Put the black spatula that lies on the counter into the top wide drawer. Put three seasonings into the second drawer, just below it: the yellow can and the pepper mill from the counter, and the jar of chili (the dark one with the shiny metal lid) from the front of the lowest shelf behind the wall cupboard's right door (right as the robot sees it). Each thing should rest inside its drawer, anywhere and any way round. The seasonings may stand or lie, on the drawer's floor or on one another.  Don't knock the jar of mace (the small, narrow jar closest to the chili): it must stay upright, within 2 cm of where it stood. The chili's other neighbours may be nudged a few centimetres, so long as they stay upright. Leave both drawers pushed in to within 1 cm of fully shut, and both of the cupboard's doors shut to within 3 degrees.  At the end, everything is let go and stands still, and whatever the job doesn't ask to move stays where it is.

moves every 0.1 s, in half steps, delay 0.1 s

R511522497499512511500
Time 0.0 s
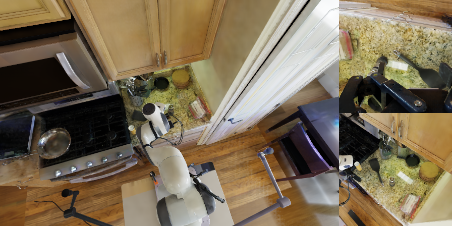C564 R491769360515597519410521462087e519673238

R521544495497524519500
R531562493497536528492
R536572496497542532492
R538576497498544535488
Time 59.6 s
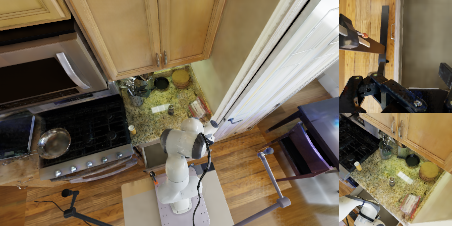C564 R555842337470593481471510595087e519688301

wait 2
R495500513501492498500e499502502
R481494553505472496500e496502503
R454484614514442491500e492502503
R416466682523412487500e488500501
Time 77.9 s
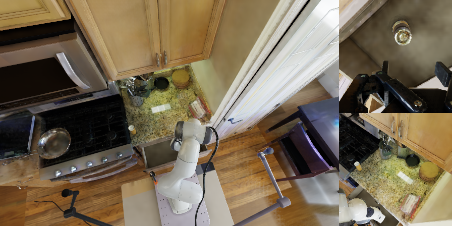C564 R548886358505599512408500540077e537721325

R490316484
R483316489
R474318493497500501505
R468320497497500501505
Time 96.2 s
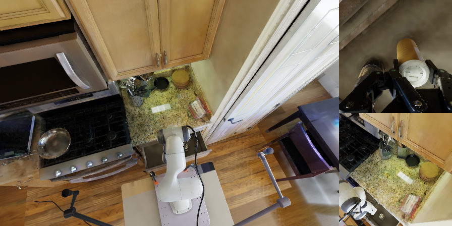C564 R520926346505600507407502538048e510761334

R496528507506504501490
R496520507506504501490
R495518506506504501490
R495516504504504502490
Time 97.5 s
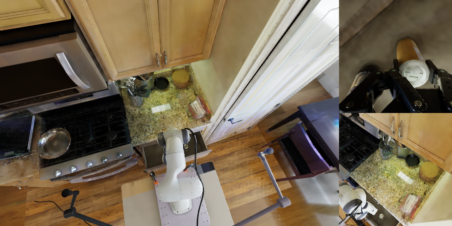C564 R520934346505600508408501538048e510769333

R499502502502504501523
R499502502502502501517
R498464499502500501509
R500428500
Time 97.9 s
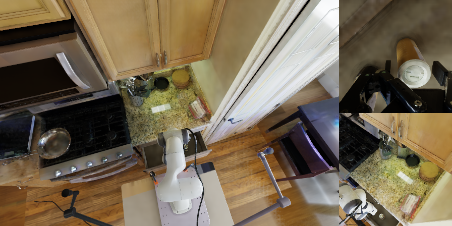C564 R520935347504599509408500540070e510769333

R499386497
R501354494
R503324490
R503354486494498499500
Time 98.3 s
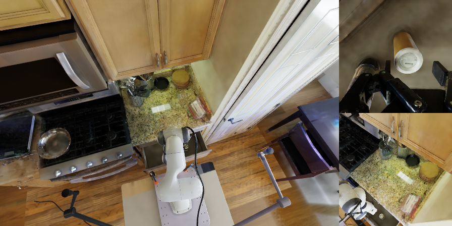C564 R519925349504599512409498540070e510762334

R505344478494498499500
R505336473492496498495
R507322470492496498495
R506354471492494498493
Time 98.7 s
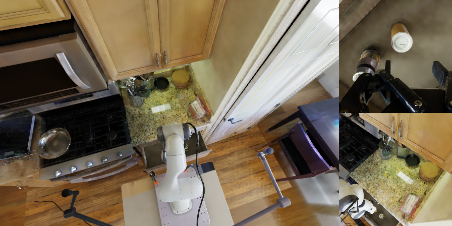C564 R519907350504599513409498542068e510744333

R506346467490494497500
R504340466489492499500
R504324466490492497500
R504356466490492497500
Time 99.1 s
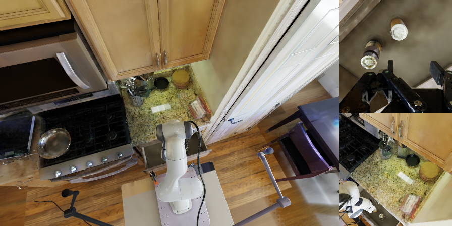C564 R519889351504599514410498543063e511725329

R505348464490492497500
R503342468489488499500
R501328476490486497500
R501360476492486498500
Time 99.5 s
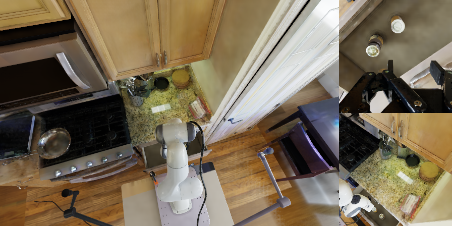C564 R519871352504599513409498542063e512707319

R497356492492480498500
R492356503492472498500
R489350526492464498500
R488344544492458498500
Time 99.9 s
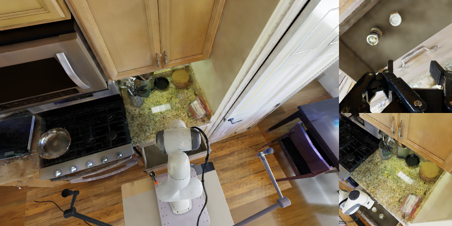C564 R517853356503599512407499536063e514690304

R489342555492454498500
R490344562493454496500
R490348562495456497500
R484354561496456498500
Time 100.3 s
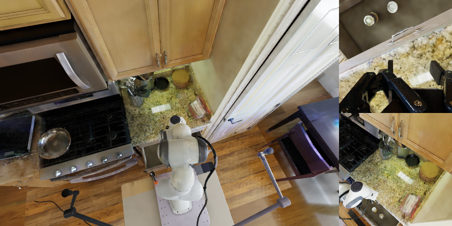C564 R515831368501599512402499517063e518680289

R481356558498460499495
R479358557503462499495
R481356553506466501494
R482356552511470501500
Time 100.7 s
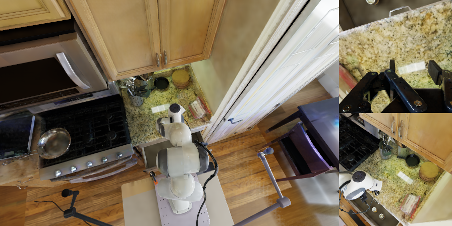C564 R512810382500599516400500500058e517676279

R484354548516474504500
R484352544521478504500
R484350539524480506500
R483350536527484505500
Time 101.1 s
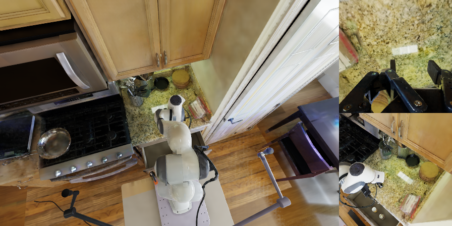C564 R510789394496596528400499490057e516674272

R484348535529484506493
R483348536531486505493
R484350539533486506492
R483352541533486506500
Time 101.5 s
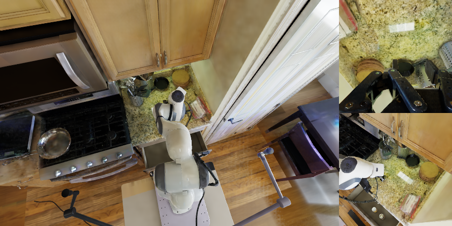C564 R508767403492590543401498486050e515673264

R483354545535486507495
R482354547536486505500
R481354549536486505500
R478354550536486505500
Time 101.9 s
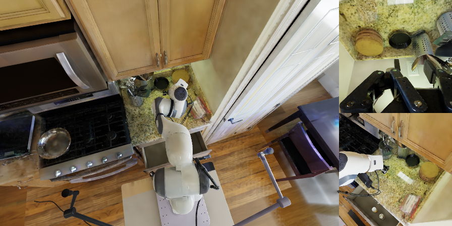C564 R507744412487580559402497482045e515672260

R478352551536486505495
R479352552537486506495
R478352554537486506494
R479354557538488504500
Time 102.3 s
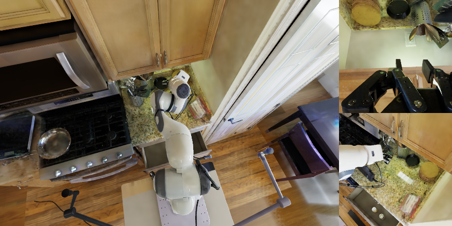C564 R505719422481564574403497478040e516672259

R479356561537488503500
R479356566537488503500
R482402552526488502500
R485444533516490499500
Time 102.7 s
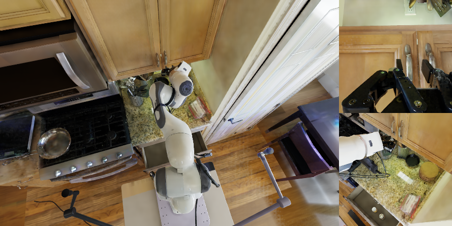C564 R503698430477549584403498474038e516672261

R488480519508492497500
R488494510505494496500
R489498503502494496500
R490496502502494496500
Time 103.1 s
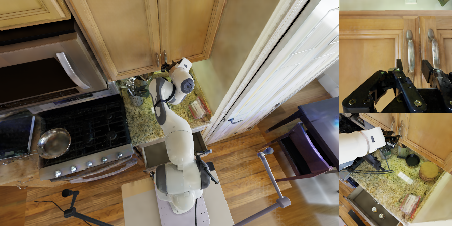C564 R503696432476547585404499473038e516673264

R492496498
R495496497
hold
hold
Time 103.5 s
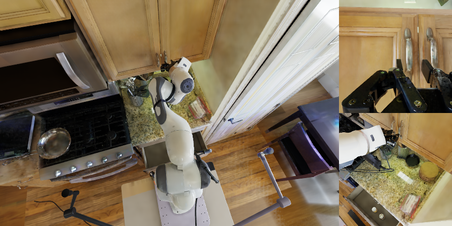C564 R502695432475547585404500472038e517673264

hold
R493512517
R486524536
R479532552
R476538567
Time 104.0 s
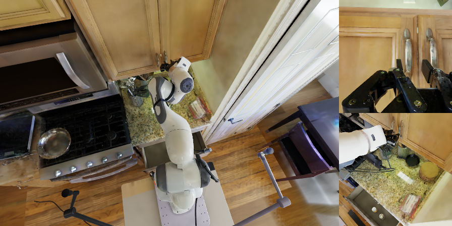C564 R501697434474547584404500471038e516673266

R482532565502502501489
R486524561503502499489
R493512544503502499491
R497500528
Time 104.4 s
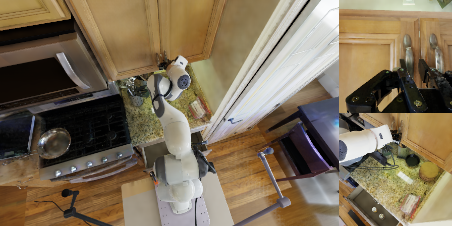C564 R498702441474548584404500470027e515675273

R500494513504502500472
R501490507504502500472
R500492504502502501474
R501496503502502501484
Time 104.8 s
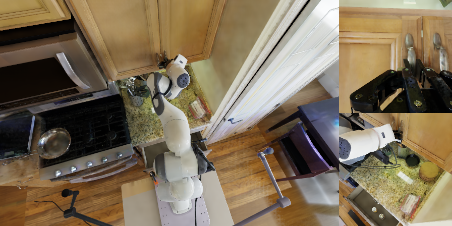C564 R498703444474548584404500470015e515675276

R501496503502502501486
R501494503502502501486
R505494491502500501486
R510496481
R519496463502496501490
R529496445502494501490
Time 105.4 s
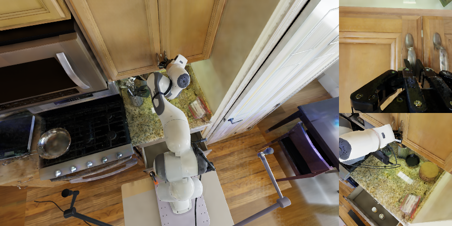C564 R498703444473547584405500470014e515675275

R541496422500492500490
R553496403498490499490
R566496390498488499490
R575496383498488499490
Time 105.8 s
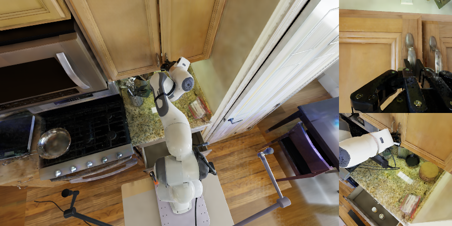C564 R500703438469546583406500465014e516674270

R573496396498490499490
R578496399500492500490
R582496403500492500490
R579496413500492500490
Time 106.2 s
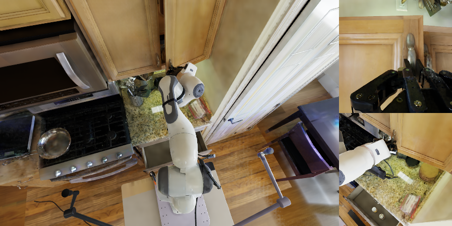C564 R507702426463547580409500458014e519672259

R586496414500492500490
R592496415500492500490
R587496424500494500490
R595496426502494501490
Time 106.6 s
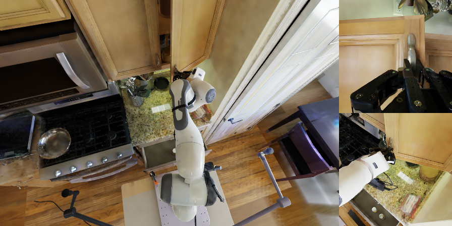C564 R516702416458547577413500452014e521672251

R601496429502494501490
R593496438502494501490
R600496442500494500490
R603496446500494500490
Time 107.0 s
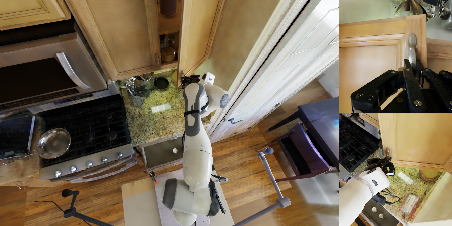C564 R528702406452547574416500445013e524673245

R597496454
R602496456500496500490
R605496460498494499490
R596496467498494499490
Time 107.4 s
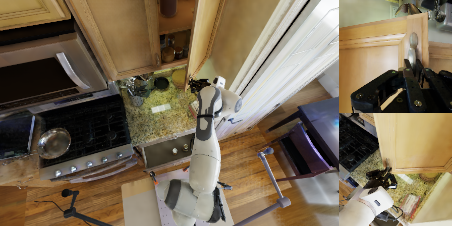C564 R538702400448545572419500442013e526673243

R600496473496492498490
R601498476496490495490
R591498482496490495490
R596498485496490495490
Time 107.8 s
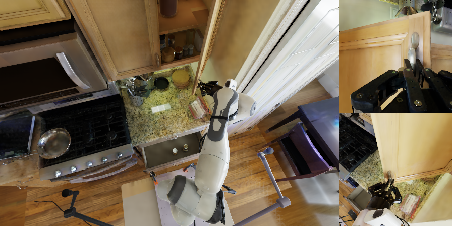C564 R551702396444544570422500437012e528673245

R596498489495490497490
R591498494495490497490
R569498498494494499490
R558498501494496499490
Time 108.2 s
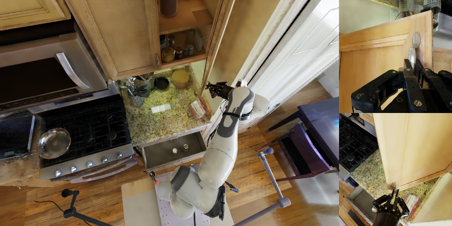C564 R563702393441545567426502433012e530673252

R548498503496496500490
R546498504
R546498504496498503490
R543498504
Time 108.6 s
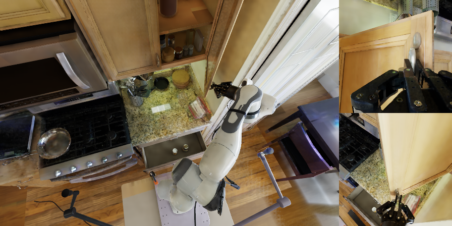C564 R569702393439546564428502431012e531673259

R538498504496498503490
R536498505
R534498504
R534498504
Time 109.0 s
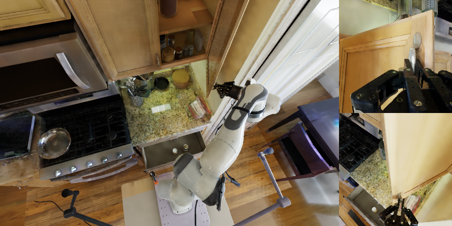C564 R573702393438546563430502429012e532674263

R527498505495500502490
R522498505
R516498504
R513498505
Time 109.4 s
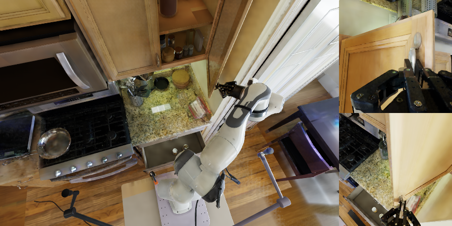C564 R575702393437547562430502428012e532674266

R511498506
R509498505
R507498504
R504498505
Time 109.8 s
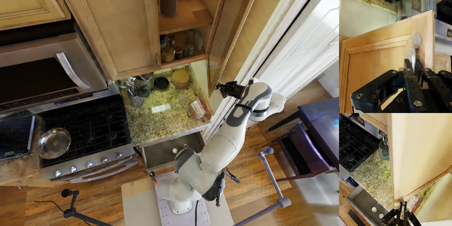C564 R576702393437547562431502428012e533674267

R503498504
R500498504
R498498504
R495498504
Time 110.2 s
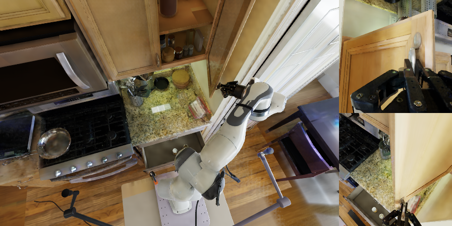C564 R577702393437547562430501429012e533675268

R495498504
R495498504
R495498504
R495498504
R495498504
R495498504502502501516
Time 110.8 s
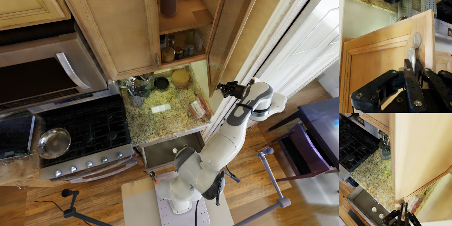C564 R577702393437547562430500429011e533675268

R495498504502502501516
R495498504502502501516
R496506498498500499509
R518496474
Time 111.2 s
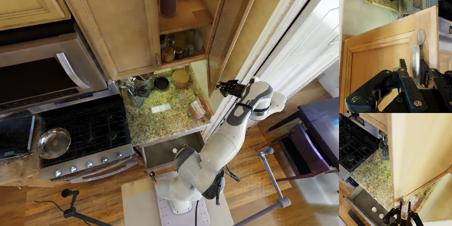C564 R576701394437546563429500429027e533675268

R538482452
R544476446
R520478427498510499500
R488484415498518499500
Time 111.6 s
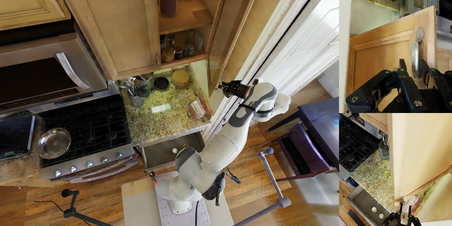C564 R580698391439546564428501431028e533675266

R466490414500522500500
R427496415503524504500
R400506420504524505500
R381520426503526504500
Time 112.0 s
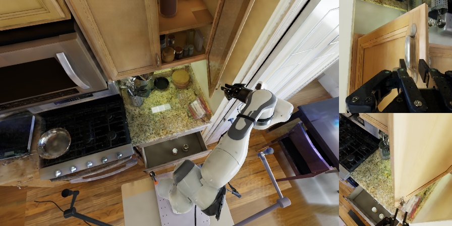C564 R580693385448546572419500441028e530673252

R398528435502518501500
R397534446503518499500
R401538460501518498500
R396544470501522498500
